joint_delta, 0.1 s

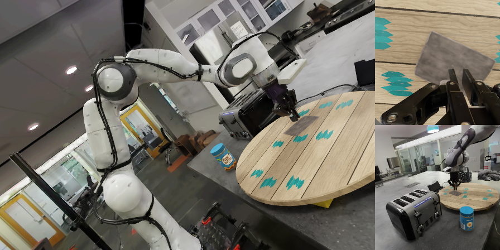R joints 6 24 -19 -109 10 132 -119, 613 -118 102, 0 0 -100, -99 -17 0, 15. Camera 112 -680 432, 27 95 -15, 72 -30 -62

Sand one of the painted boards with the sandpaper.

R498530506547505482502499
